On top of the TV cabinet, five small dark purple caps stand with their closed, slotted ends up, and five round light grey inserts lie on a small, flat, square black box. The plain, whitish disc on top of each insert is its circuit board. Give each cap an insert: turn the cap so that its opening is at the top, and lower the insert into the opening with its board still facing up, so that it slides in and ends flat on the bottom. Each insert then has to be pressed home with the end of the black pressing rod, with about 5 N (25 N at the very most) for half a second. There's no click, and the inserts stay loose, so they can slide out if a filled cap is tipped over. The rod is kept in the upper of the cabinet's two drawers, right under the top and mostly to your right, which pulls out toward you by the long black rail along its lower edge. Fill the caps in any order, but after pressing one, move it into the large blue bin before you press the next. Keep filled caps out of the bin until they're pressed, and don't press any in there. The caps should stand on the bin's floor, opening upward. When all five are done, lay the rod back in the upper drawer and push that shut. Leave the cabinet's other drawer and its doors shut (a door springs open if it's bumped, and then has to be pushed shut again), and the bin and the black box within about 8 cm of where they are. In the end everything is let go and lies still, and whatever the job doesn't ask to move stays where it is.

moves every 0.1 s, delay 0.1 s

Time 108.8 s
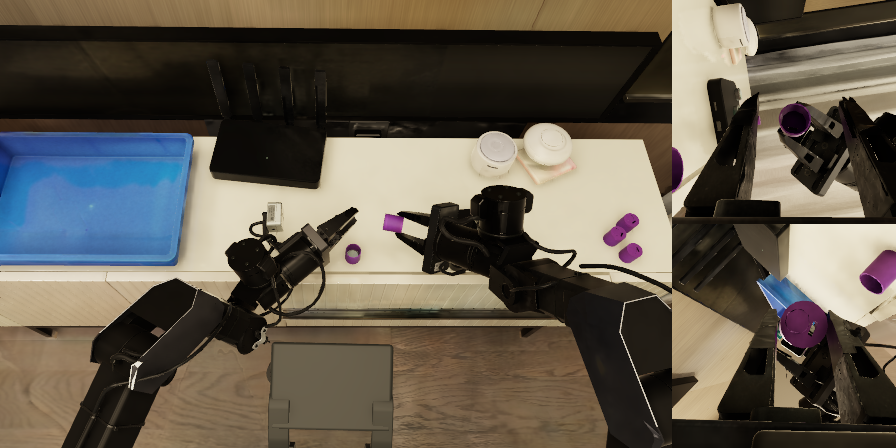C564 R526686338433551554491567426027 L511686341575488565497401485046

R492497501499500504500 L507500499499500499500
R494496501 L505500499
R498497501 L504499499
R499496502 L502499499
R499496502 L502499499
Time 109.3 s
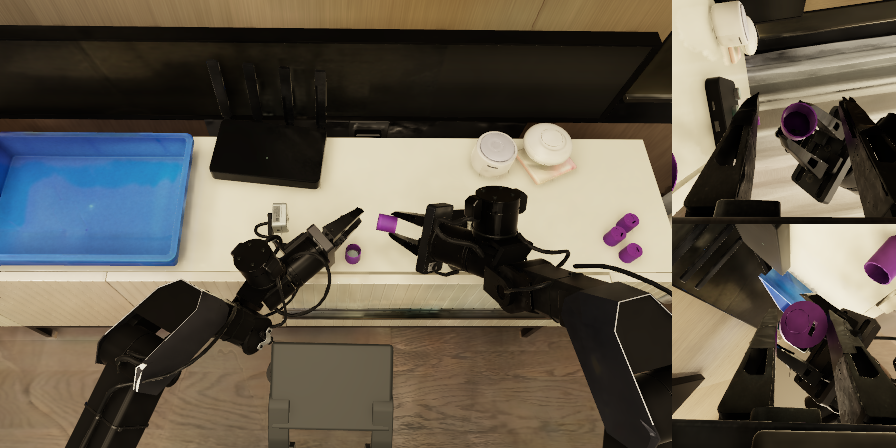C564 R524686338432550553489565425027 L513686341575488565497401486046

R499496501 L502499499
R499497501 L502499499
R500497501
R500497501
R500498501
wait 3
L507499498
L513498497
L516497496
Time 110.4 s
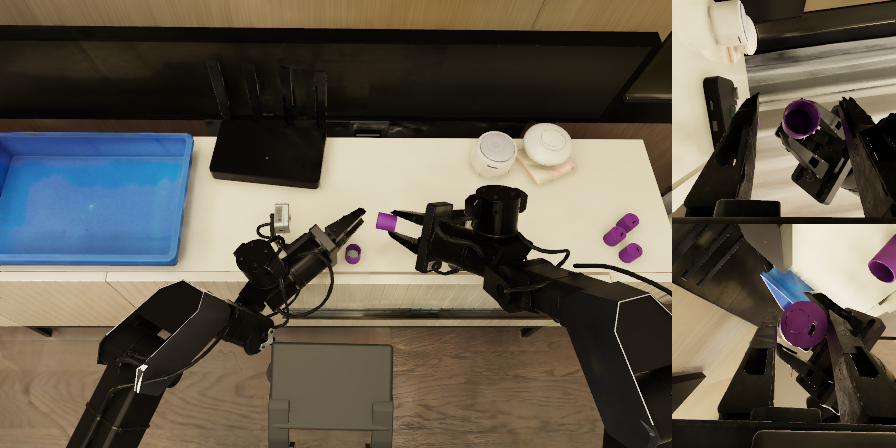C564 R524685338431549554488565425027 L514686341574488566497401486046

L514499496
L510500498
L508501498
L507501499
L507501499
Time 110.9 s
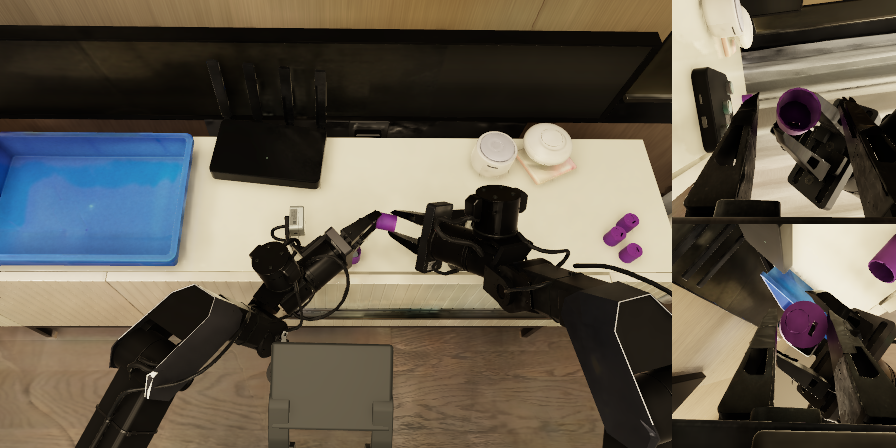C564 R524685338431549554488565425027 L520685339575488565496401487046

L508500499
L507500499
L504500499501500501494
L501501500501500501494
L500501500500500500488
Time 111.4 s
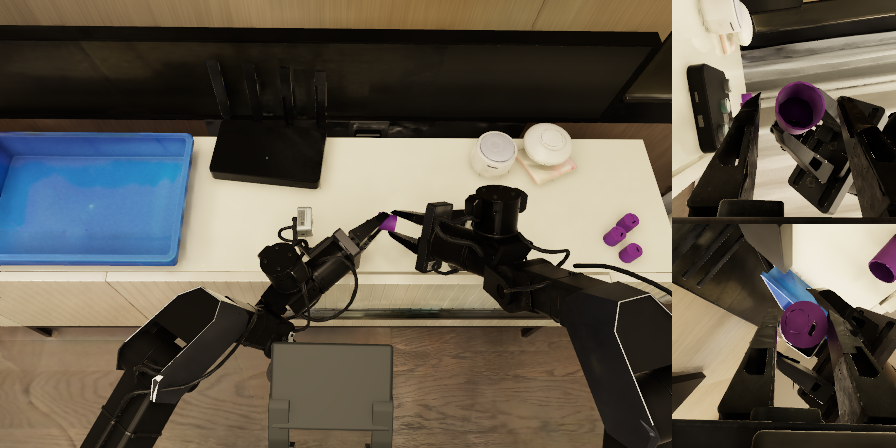C564 R524685338431549554488565425027 L523685339575488565497401486042

L500501500500500500488
L500501500500500500488
L500500500500500500488
L500500500501500500488
L500500500500500500488
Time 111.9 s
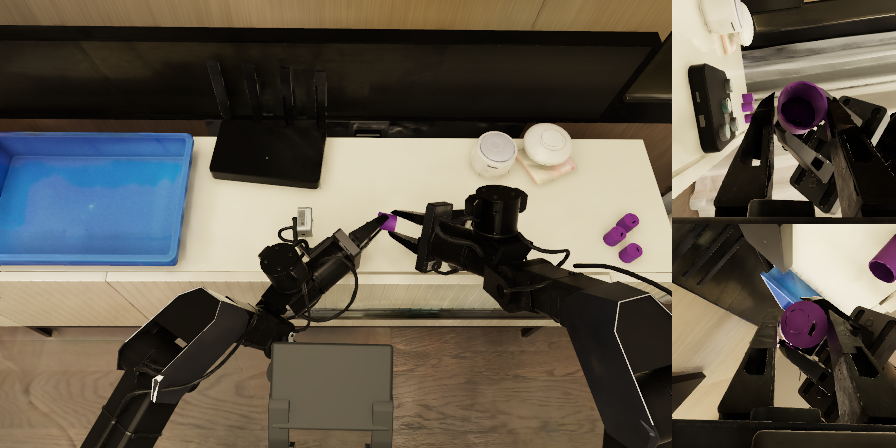C564 R524685338431549554488565425027 L523685339575489565497401486027

L500500500500500500494
L500500500500500500494
L499500500500500500494
L500500500500500500504
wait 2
R500500500500500500518
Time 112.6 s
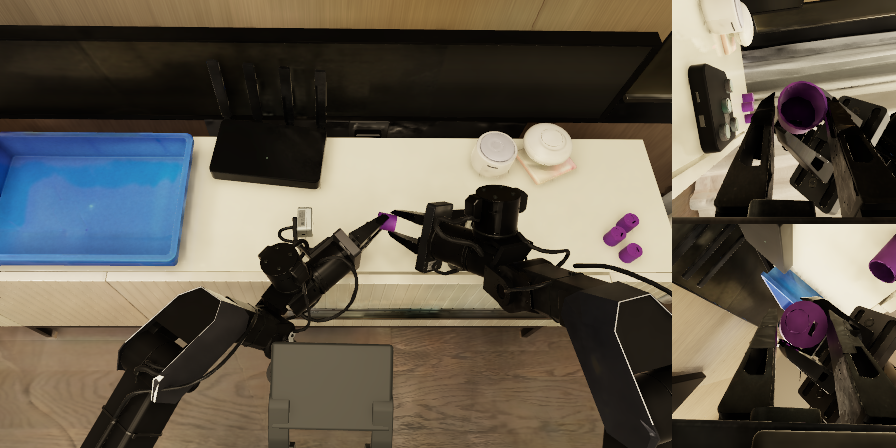C564 R524685338431549554488565425027 L523685339575489565497401486027

R500500500500500500518
R500500500500500500512
hold
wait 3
R510500498500500499500 L492500501500500501500
R520500497501500498500 L485500502501500502500
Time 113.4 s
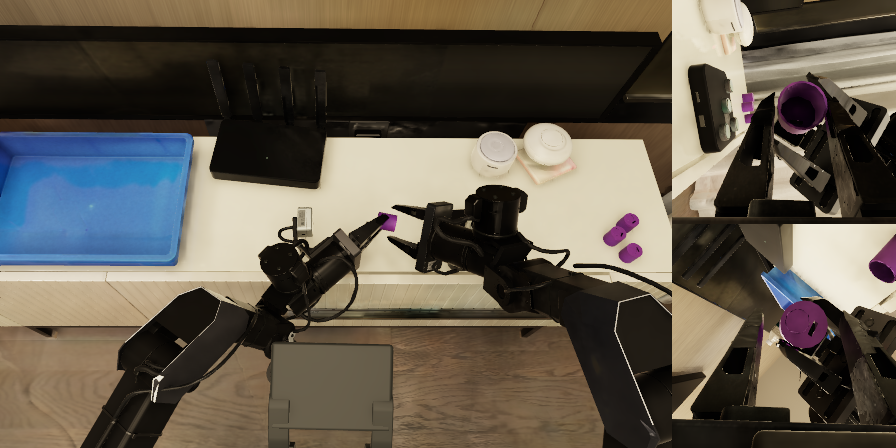C564 R524685338431549553488565425044 L523685339575489565497401487027

R523501497505498493494 L483501503503498508500
R520501498509496489494 L483502502505496513500
R514501499510495486495 L487503499505497516500
R513502498510495485500 L489505498505497517500
R512502498510494485500 L488506498505497518500
